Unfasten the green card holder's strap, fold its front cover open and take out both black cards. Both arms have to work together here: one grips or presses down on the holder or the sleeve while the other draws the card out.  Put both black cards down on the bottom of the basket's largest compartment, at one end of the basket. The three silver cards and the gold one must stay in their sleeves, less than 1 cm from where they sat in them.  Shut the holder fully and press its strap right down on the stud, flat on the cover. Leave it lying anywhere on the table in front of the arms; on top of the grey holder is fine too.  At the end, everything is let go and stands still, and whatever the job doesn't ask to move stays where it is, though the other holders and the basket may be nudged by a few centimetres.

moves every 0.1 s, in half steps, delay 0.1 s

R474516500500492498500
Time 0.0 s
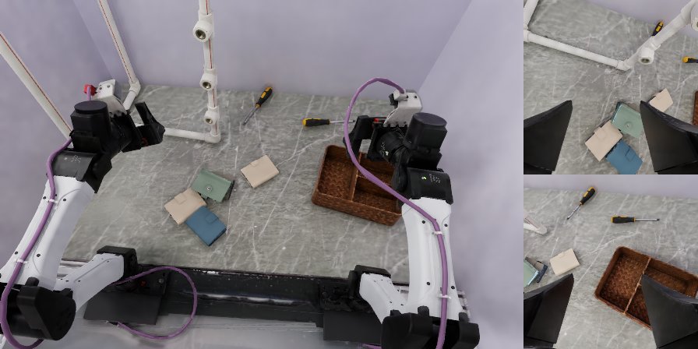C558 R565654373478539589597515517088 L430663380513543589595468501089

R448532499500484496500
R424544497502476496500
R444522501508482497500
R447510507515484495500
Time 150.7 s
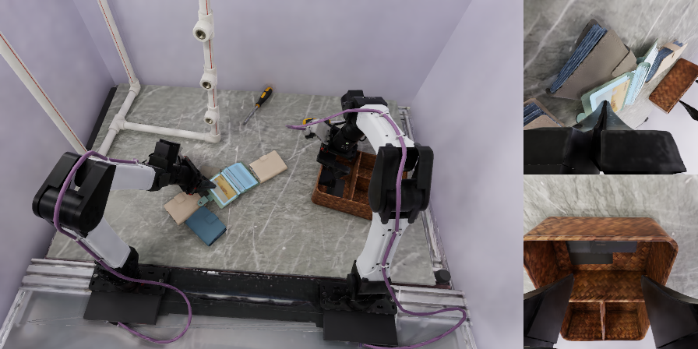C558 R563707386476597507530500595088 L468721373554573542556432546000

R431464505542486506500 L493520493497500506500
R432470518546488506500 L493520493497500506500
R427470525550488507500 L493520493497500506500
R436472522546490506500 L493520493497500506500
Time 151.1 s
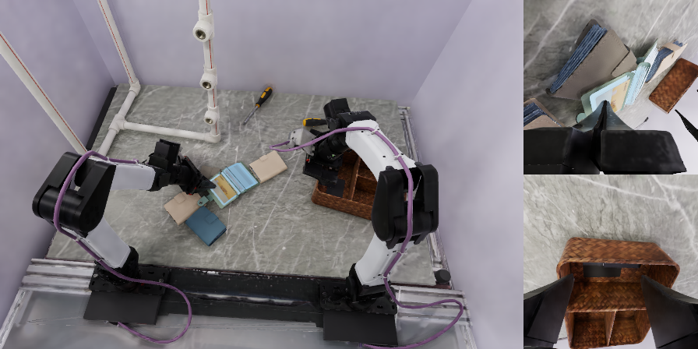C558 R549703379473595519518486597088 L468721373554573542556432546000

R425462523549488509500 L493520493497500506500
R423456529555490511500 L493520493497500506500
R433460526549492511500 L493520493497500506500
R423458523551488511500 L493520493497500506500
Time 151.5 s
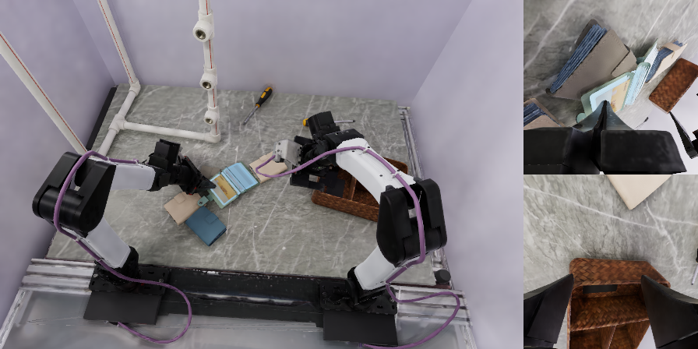C558 R538704376470590530510471595088 L468721373554573542556432546000

R419452528553490513500 L493520493497500506500
R429456527549492513500 L493520493497500506500
R421452523551490513500 L493520493497500506500
R419446526555490515500 L493520493497500506500
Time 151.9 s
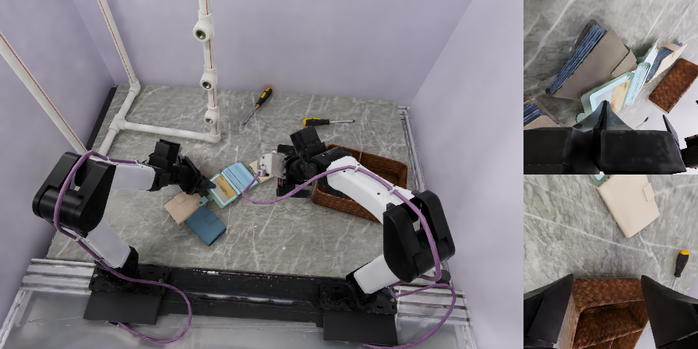C558 R527703374465584541502457590088 L468721373554573542556431546000

R427448525549492515500 L493520493497500506500
R417444522551490517500 L493520493497500506500
R415440526555490517500 L493520493497500506500
R423442523551492517500 L493520493497500506500
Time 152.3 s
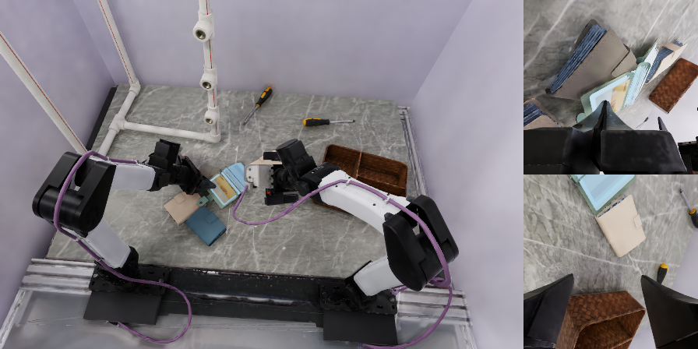C558 R517703372459576550495443582088 L468721373554573542556431546000

R418440518554488519500 L493520493497500506500
R414438522558488520500 L493520493497500506500
R431442524550490519500 L493520493497500506500
R440462520553488513500 L493520493497500506500
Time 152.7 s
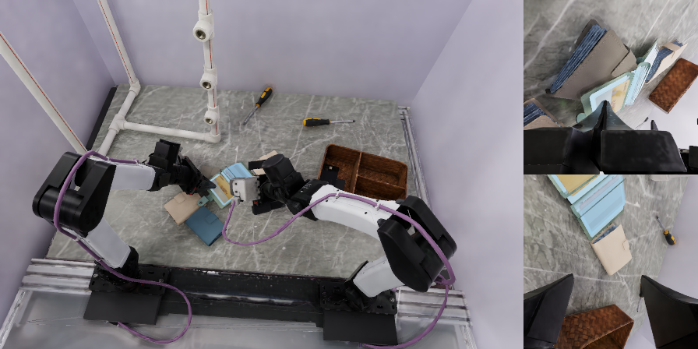C558 R506702370452566558490430571088 L468721373554573542556431546000

R454486522556488507500 L493520493497500506500
R462516514560484500500 L493520493497500506500
R465522509560482498500 L493520493497500506500
R472494519556486505500 L493520493497500506500
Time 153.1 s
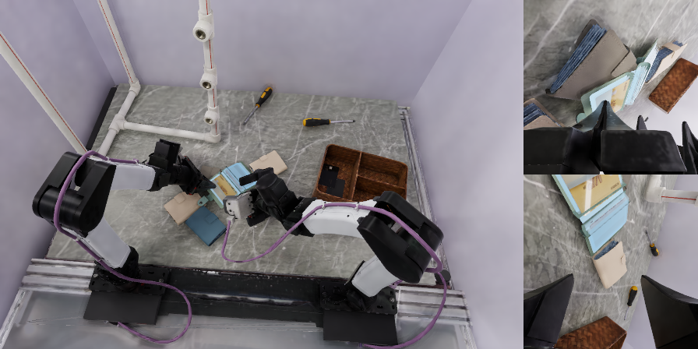C558 R501710367449559563481421558088 L468721373554573542556431546000

R469468529555490511500 L493520493497500506500
R465454533553490517500 L493520493497500506500
R465458527547492517500 L493520493497500506500
R472466519539492514500 L493520493497500506500
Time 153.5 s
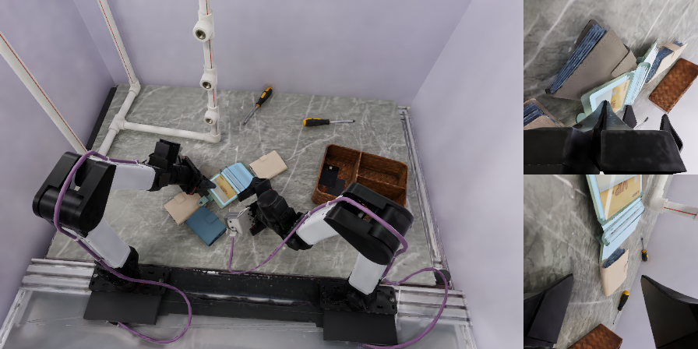C558 R500717367446551567473414543088 L468721373554573542556431546000

R476460518533496513500 L491520493497500506500
R480466518525498512500 L493520493497500506500
R482472520519500512500 L493520493497500506500
R482476520515500511500 L491520493497500506500
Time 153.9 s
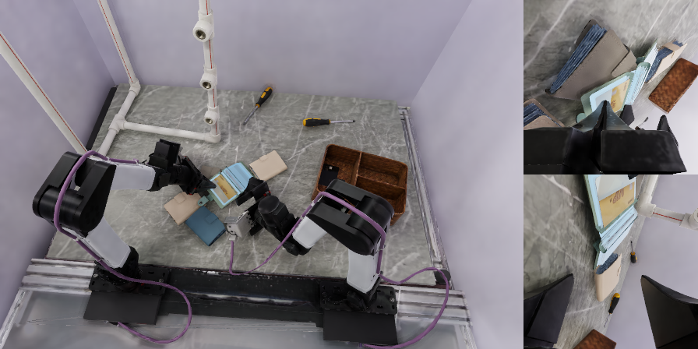C558 R498717369443543570473410534088 L468721373554573542556431546000

R482482520511500509500 L493520493497500506500
R482486522509500509500 L493520493497500506500
R484488521507500507500 L493520493497500506500
R486488519507502507500 L491520493497500506500
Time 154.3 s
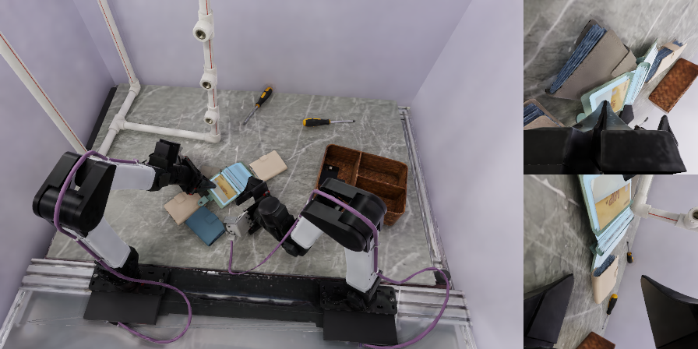C558 R497717369442539572475408531088 L468721373554573542556431546000

R488488517506502505500 L493520493497500506500
R489488515506502505500 L491520493497500506500
R491488515504502504500 L491520493497500506500
R491488515504502504500 L491520493497500506500
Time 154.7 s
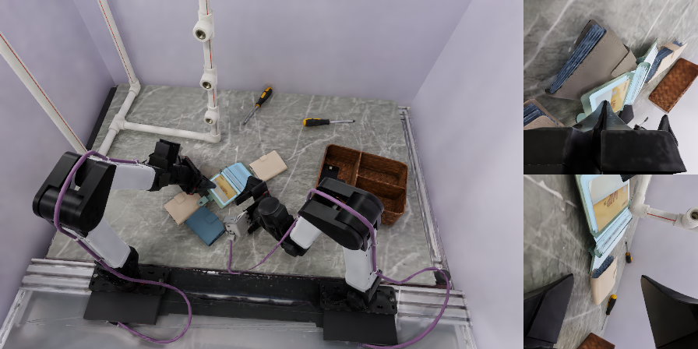C558 R496717370442538572476408530087 L468721373554573542556431546000

R491488513 L491520493495500506500
R493488509 L493520493497500506500
R495488506 L493520493497500506500
R497490506 L491520493497500506500
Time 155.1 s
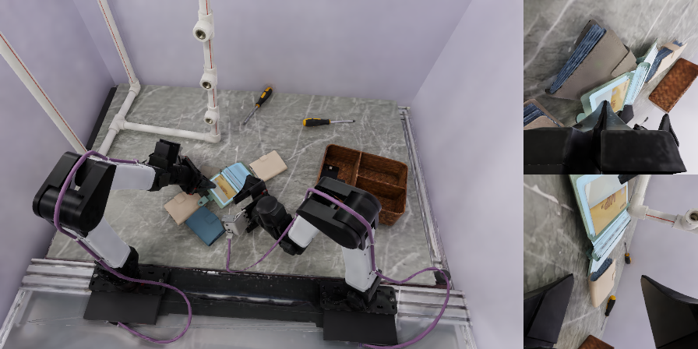C558 R495717371442538572476407529088 L468721373554573542556431546000

R496490504 L491520493495500506500
R496490504 L491520493495500506500
R496490504 L491520493497500506500
R498492502 L491520493497500506500
R498492502 L491520493497500506500
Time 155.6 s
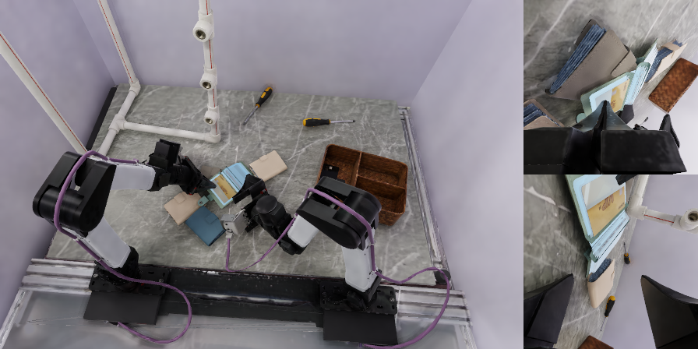C558 R495717371442538572476407529088 L468721373554573542556431546000

R500494500 L491520493495500506500
R500494500 L491520493495500506500
R500494500 L491520493495500506500
R500494500 L491520493497500506500
R500494500 L491520491497500506500
R500494500 L491520493495500506500
R500494502 L491520493495500506500
R500494500 L491520491495500506500
R500496500 L491520493495500506500
L491520493495500506500
L491520493495500506500
L491520491495500506500
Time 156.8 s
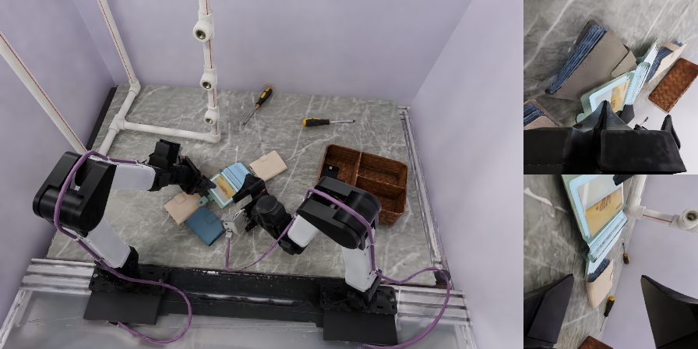C558 R495716371442537573477407529088 L468721373554573542556431546000

L491520493495500506500
L491520493495500506500
R493502507 L491520491495500506500
R487506515 L491520493495500506500
R480506524 L491520491495500506500
R473510532 L491520493497500506500
R477518530 L491520493495500506500
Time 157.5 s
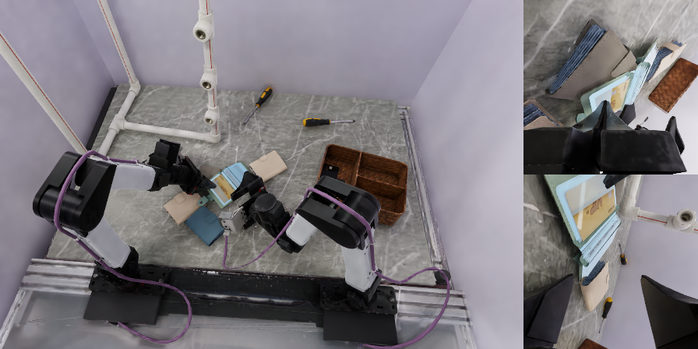C558 R493714373441534573479406527088 L468721373554573542556431546000

R482526524497498494500 L491520491495500506500
R486528519495498491500 L491520491495500506500
R486528517495498491500 L491520491495500506500
R482528516495496491500 L491520491495500506500
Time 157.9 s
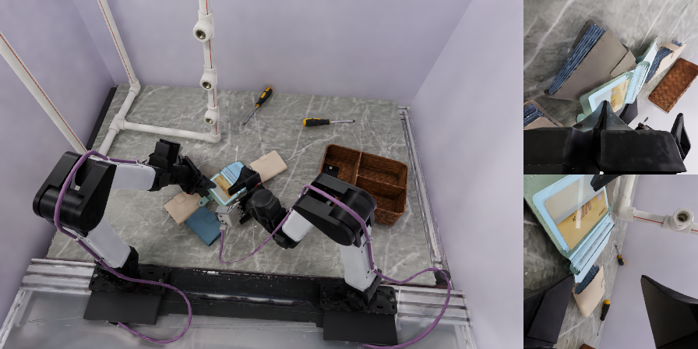C558 R491713377442532575481405526088 L468721374554572543556431546000

R480528516495494493500 L491520489495500506500
R476528518495494493500 L491520489495500506500
R474530516493494493500 L491520489495500506500
R475530510493492493500 L491520489493500505500
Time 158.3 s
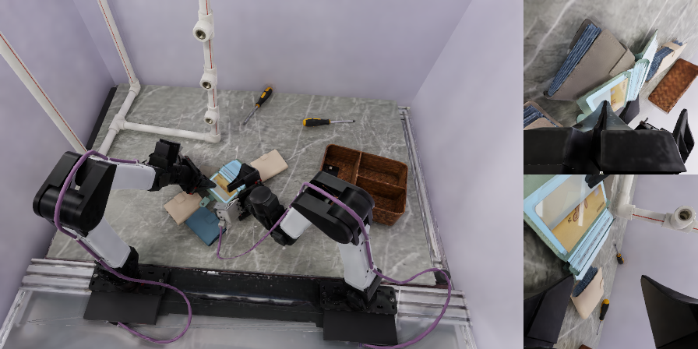C558 R491713379444532576481405526088 L468721374554572543556431545000

R476530502493490493500 L491520489493500505500
R478530498493490493500 L491520487493500505500
R478530498493490493500 L491520489495500506500
R478530498493490493500 L491520489495500506500
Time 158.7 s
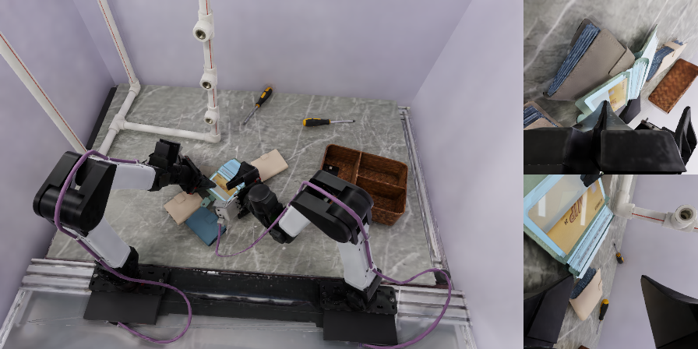C558 R490713380444532577481405526088 L468721374554572543556431545000

R478530498493490493500 L491520487493500505500
R478530498493490493500 L491520487493500505500
R478530496493490493500 L491520487493500505500
R478530496493490493500 L491520487493500505500
R478530496493490493500 L491520487493500505500
R480530496492490495500 L491520489493500505500
R482530494492490495500 L491520487493500505500
R484530494492490495500 L491520487493500505500
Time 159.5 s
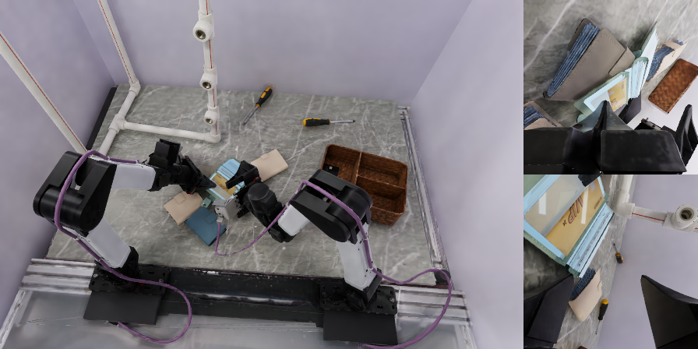C558 R490713381445532577481405526088 L468721374554572543556431545000

R483530492492490495500 L491520487493500505500
R483530492492490495500 L491520487493500505500
R483530492492490495500 L491520487493500505500
R485530492492490495500 L491520487493500505500
R485530492492490495500 L491520487493500505500
R485530492492490495500 L491520487493500505500
R483530492492490495500 L491520487493500505500
R488524495492492495500 L491520487493500505500
R492516495494494497500 L491520487493500505500
R496510498496498498500 L491520487493500505500
R498504498498500500500 L491520487493500505500
R505504488 L491520487493500505500
R514504479 L491520487493500505500
R523506472 L491520487493500505500
R528506464 L491520487493500505500
R523500470 L491520487493500505500
R510494481500486500500 L491520487493500505500
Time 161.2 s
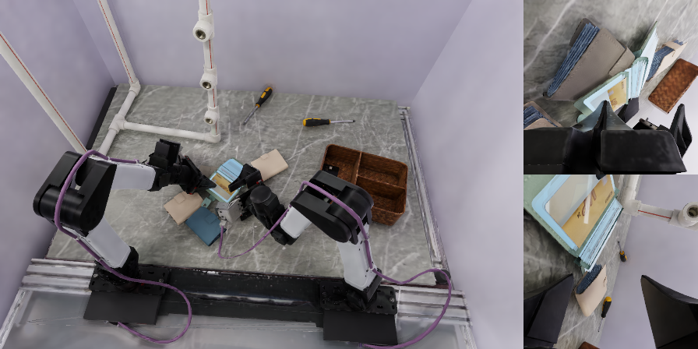C558 R493715379446535576479406528088 L468721374554572543556431545000

R505492490500472500500 L491520487493500505500
R502498496498460498500 L491520487493500505500
R504502500498454496500 L491520487493500505500
R498506496500462496500 L491520487493500505500
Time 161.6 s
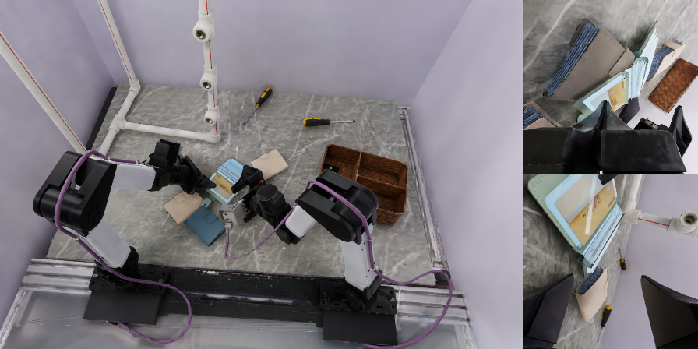C558 R492715378438535570478406528088 L468721374554572543556431545000

R491512485500472496500 L491520487493500505500
R490518479503482494500 L491520487493500505500
R496524483503488494500 L491520487493500505500
R501524488503494494500 L491520487493500505500
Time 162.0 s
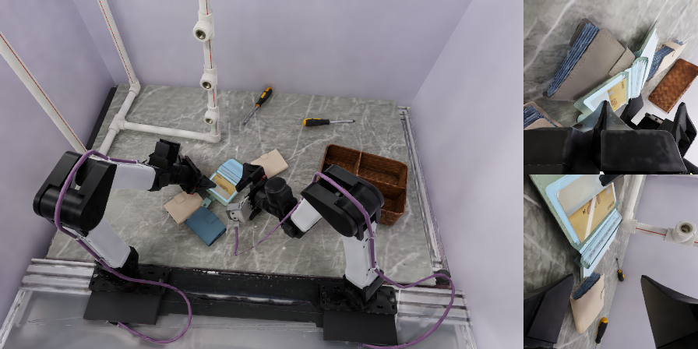C558 R492715380429535562476406525088 L468721374554572543556431545000

R505524488501496494500 L491520487493500505500
R507516491501498494500 L491520487493500505500
R507512491503498494500 L491520487493500505500
R507514491503498494500 L491520487493500505500
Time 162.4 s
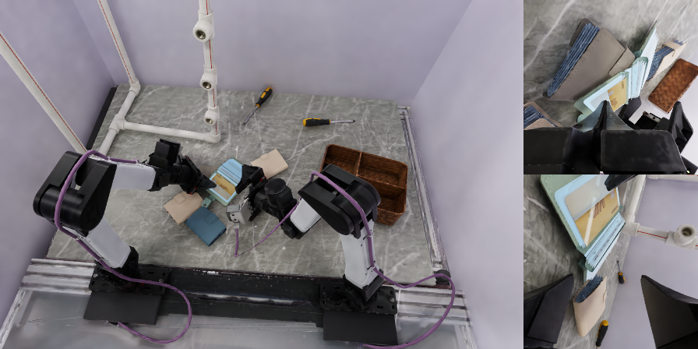C558 R491716379428535561476406525088 L468721374554572543556431545000

R507514491503498494500 L491520487493500505500
R507516491501498494500 L491520487493500505500
R507516491499498494500 L491520487493500505500
R505510494 L491520487493500505500
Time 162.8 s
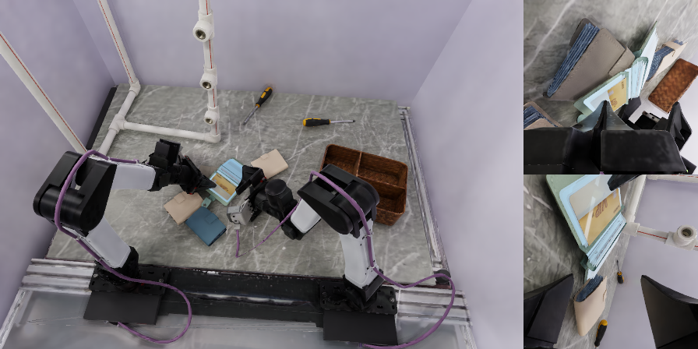C558 R492717379428535561474406523088 L468721374554572543556431545000

R505510494 L491520487493500505500
R504510496 L491520487493500505500
R502508496 L491520487493500505500
R502508496 L491520487493500505500
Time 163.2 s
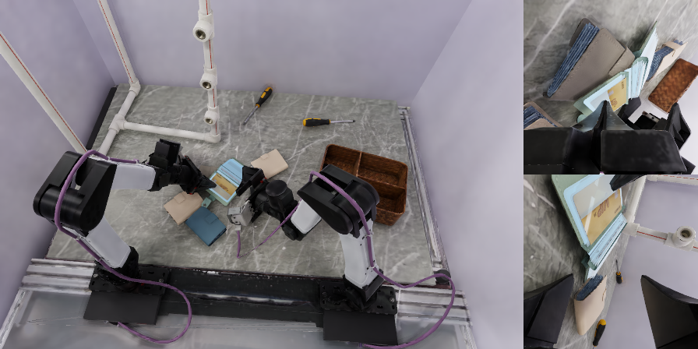C558 R492717379428535560474406522088 L468721374554572543556431545000

R502508498 L491520487493500505500
R502508498 L491520487493500505500
R502508498 L491520487493500505500
R502508498 L491520487493500505500
R502508498 L491520487493500505500
R502508498 L491520487493500505500
R502508498 L491520487493500505500
R498510504 L491520487493500505500
R491512509 L491520487493500505500
R485512515 L491520487493500505500
R478512520 L491520487493500505500
R474512524 L491520487493500505500
R474512522 L491520487493500505500
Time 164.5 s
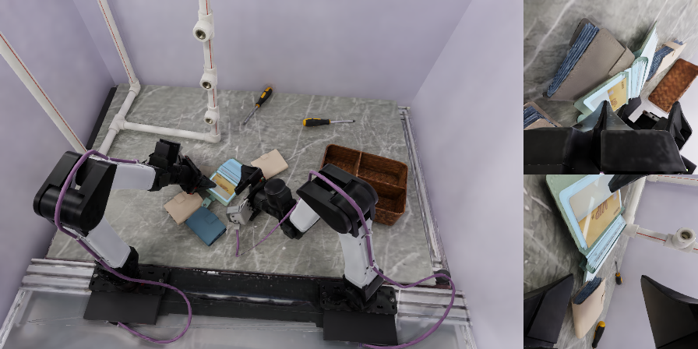C558 R491717380428535560473406522087 L468721374554572543556431545000

R476512520 L491520487493500505500
R476512518 L491520487493500505500
R479512514 L491520487493500505500
R479512514 L491520487493500505500
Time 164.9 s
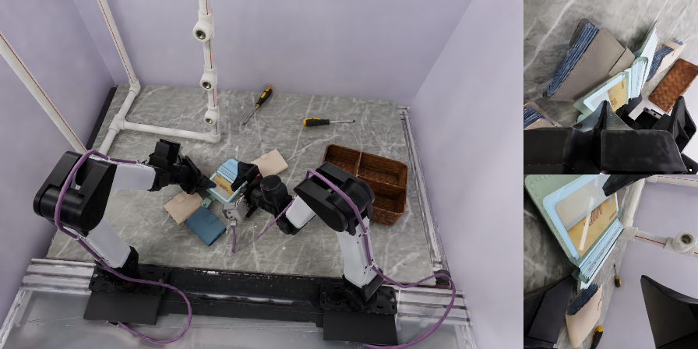C558 R488717383428535560473406522087 L468721374554572543556431545000

R477512514 L491520487493500505500
R477512514 L491520487493500505500
R481512508 L491520487493500505500
R485512505 L491520487493500505500
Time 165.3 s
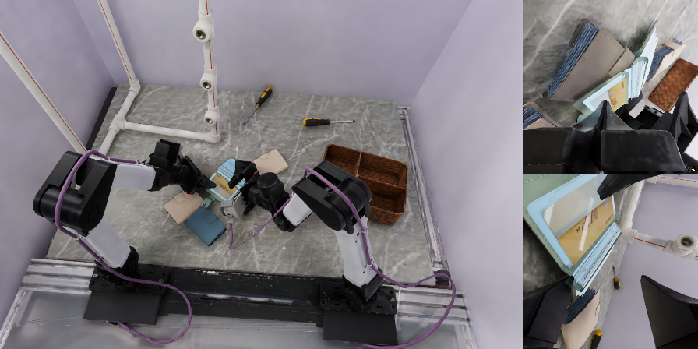C558 R486717384428535560473406522087 L468721374554572543556431545000

R488512503 L491520487493500505500
R488512503 L491520487493500505500
R490512503 L491520487493500505500
R490512501 L491520487493500505500
R492512501 L491520487493500505500
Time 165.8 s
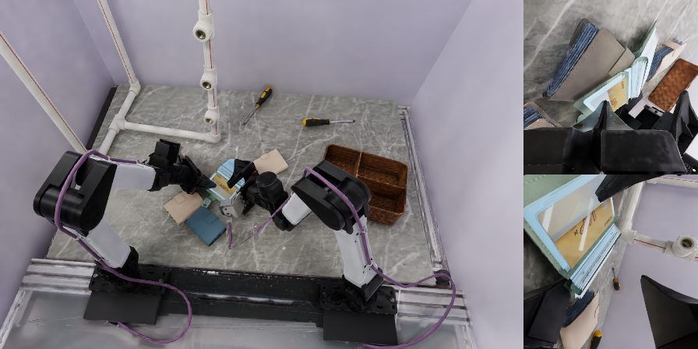C558 R486717385428535560473406522087 L468721374554572543556431545000

R496512500 L491520487493500505500
R500512498 L491520487493500505500
R500512496 L491520487493500505500
R502512496 L491520487493500505500
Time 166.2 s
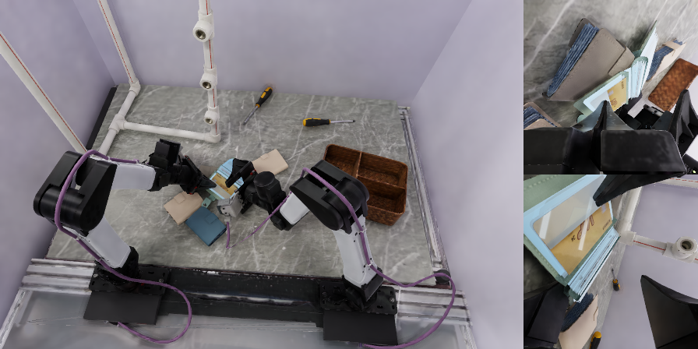C558 R484717385428534561474406522087 L468721374554572543556431545000

R502512496 L489520487493500505500
R502512496 L491520487493500505500
R502510496 L491520487493500505500
R502512496 L491520487493500505500
R502512496 L489520487493500505500
R502512496 L489520487493500505500
R506502503494498499500 L491520487493500507500
R509492507494496501500 L491520487493500507500
R513484513489494505500 L489520487493500507500
R515476515487492507500 L489520487493500507500
R520468522480496516500 L489520487493500507500
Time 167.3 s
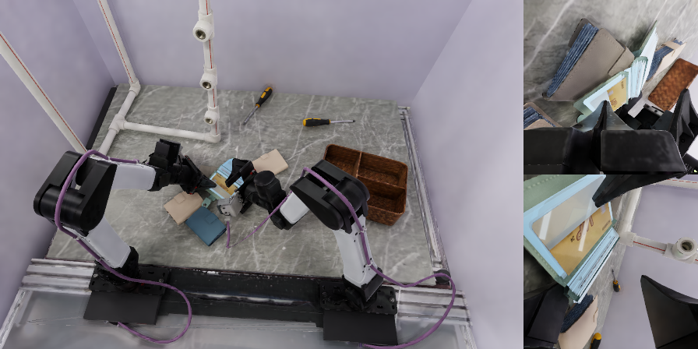C558 R484717386427535559474406523087 L468721374554572543556431545000

R526460527476502524500 L489520487493500507500
R531454533471506531500 L489520487493500507500
R533448537468510535500 L489520487493500507500
R530444539466510539500 L489520487493500507500
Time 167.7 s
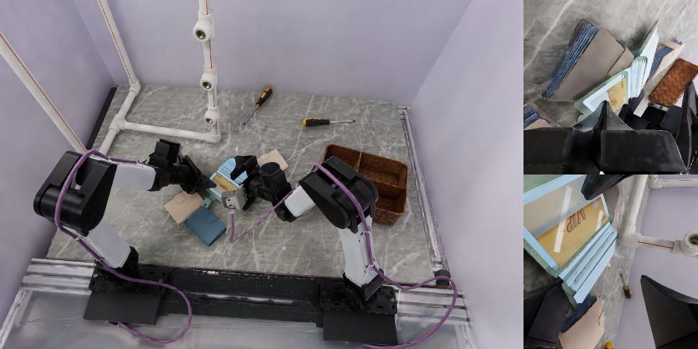C558 R485717387424537553479408534087 L468721374554572543556430545000

R530438541464510541500 L489520487493500507500
R528434543464510543500 L489520485493500507500
R524428544466508543500 L489520485491500507500
R516424542466508541500 L490522483491500507500
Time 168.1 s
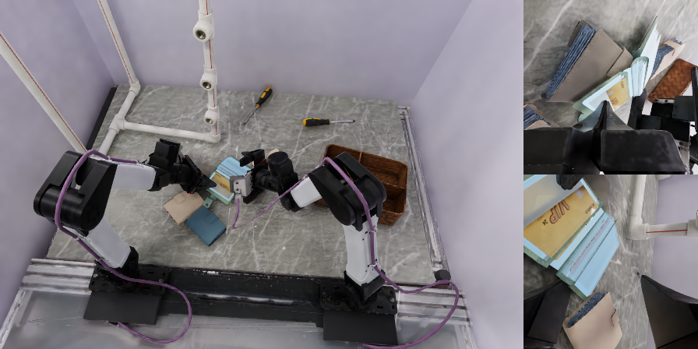C558 R489717390419538545495419558087 L468721375554572544556430544000

R512418543466508539500 L490520483491500507500
R504412543468508537500 L489520485491500505500
R500406542470506539500 L489520485491500505500
R492400539474506540500 L491520485491500505500
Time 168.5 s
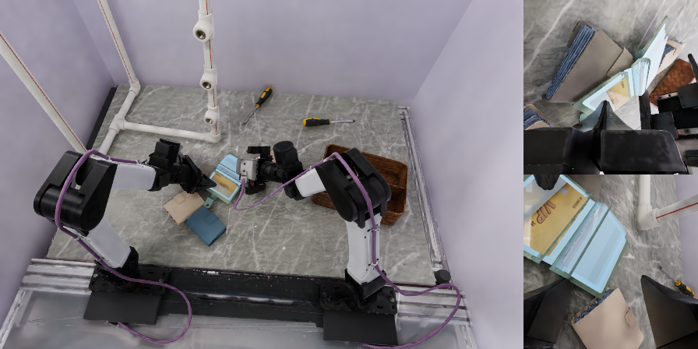C558 R491718392418541539507439579088 L468721375554572544556430544000

R486394539476506542500 L492520483491500505500
R478392536478506542495 L490520483491500505500
R470390535480504544495 L490520483491500505500
R465388533482504544493 L490520483491500505500
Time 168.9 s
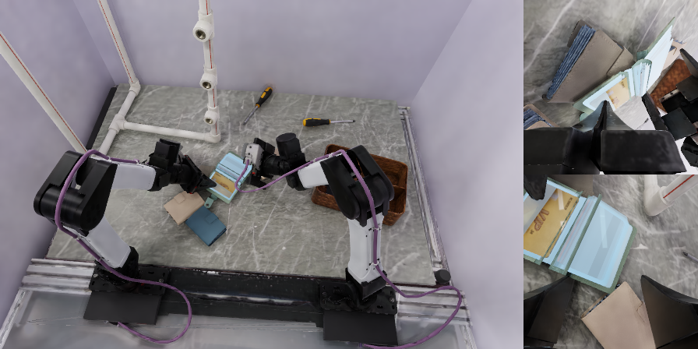C558 R493719392417544534518464591086 L468721375554572544556430544000

R463392531482504544500 L490520483491500505500
R465394529496500538500 L492520483491500505500
R465396527509496533500 L492520483491500505500
R465394527521490530500 L492520483491500505500
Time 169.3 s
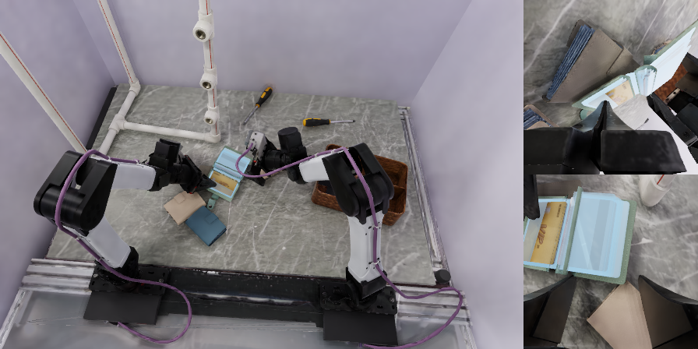C558 R493719393417544533529486594080 L468721375554572544556430544000

R463392527528488527500 L492520483491500505500
R463392527532488527500 L490520483491500505500
R463392527534486525500 L490520483491500505500
R465396527534488525500 L492520483491500505500
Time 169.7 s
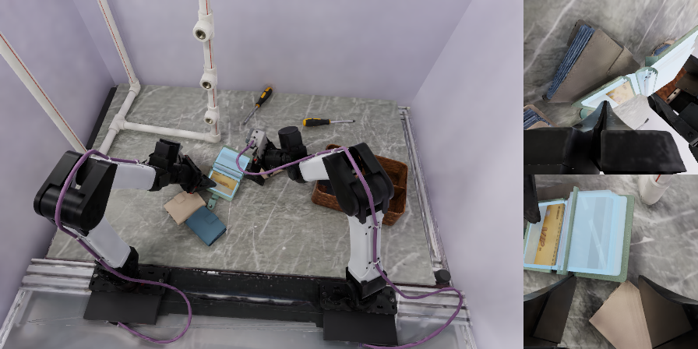C558 R493718393416544532531489595080 L468721375554572544556430544000

R467400525532488523500 L492520483491500505500
R474414520530490519500 L492520483491500505500
R480428516525494514500 L489520485491498505500
R491450513521498510500 L491518487493498505500
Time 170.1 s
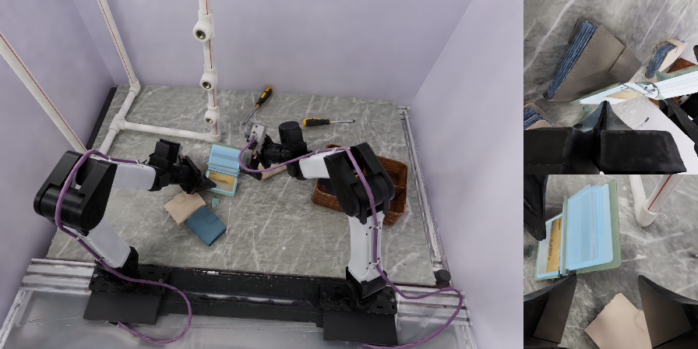C558 R490712395412537530527487595080 L468721374554572543556431545000

R499476514514504503500 L491514491495498506500
R511516513505508494500 L493514493495498506500
R519544510493512489500 L493512493495498506500
R519550508491512489500 L493512493497498506500
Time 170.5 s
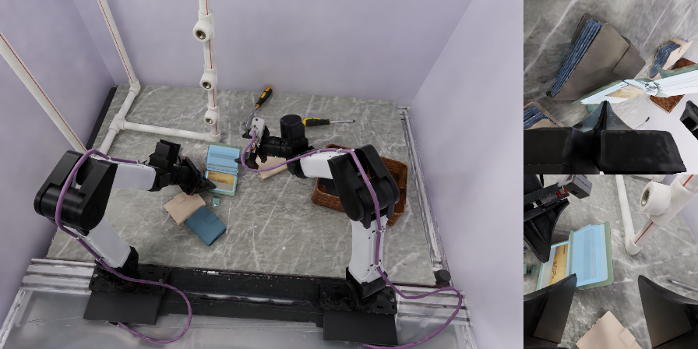C558 R486699396408524530524477594080 L468722373554573542557432546000

R518548506491510489500 L493512493
R516546502491508491500 L493512493
R514544497491504491500 L492512495
R511538493491502493500 L492512495
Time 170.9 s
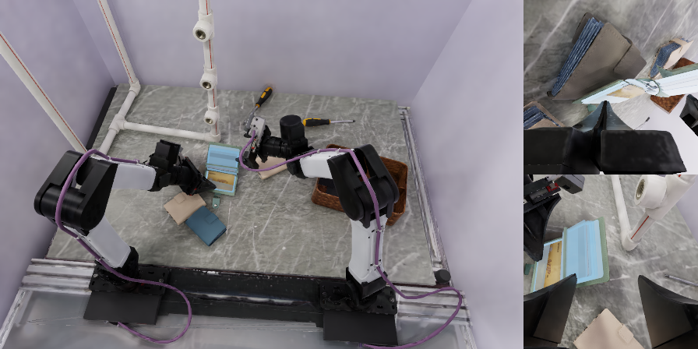C558 R487701398409526533527476593080 L468722373554573542557432546000

R511532491493500493500 L492512495
R507526491492500495500 L492512495
R505518492 L492512495
R500506496 L492512495
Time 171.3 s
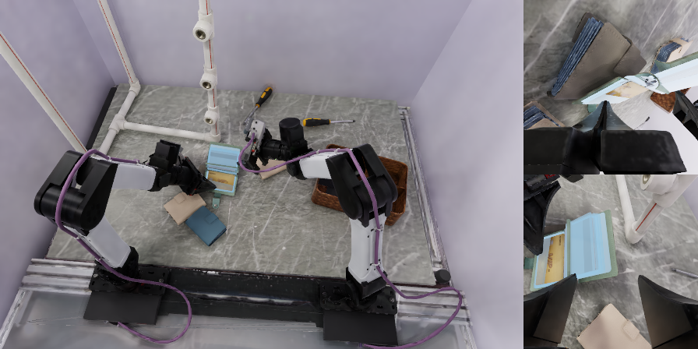C558 R488705396410530533527479594080 L468722373554573542557432546000

R498490502 L492512495
R498484504506498503500 L492512495
R498484504506498503500 L492512495
R496484502 L492512495
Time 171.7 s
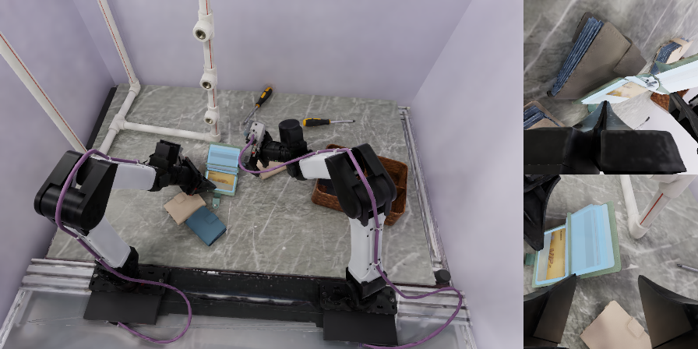C558 R488707396411532532527480594080 L468722373554573542557432546000

R496486502 L492512495
R496486502 L492512495
R498486504 L492512495
R496486502 L492510495
R496486502 L492510495
R498494502 L492510495
R500502504 L492510495
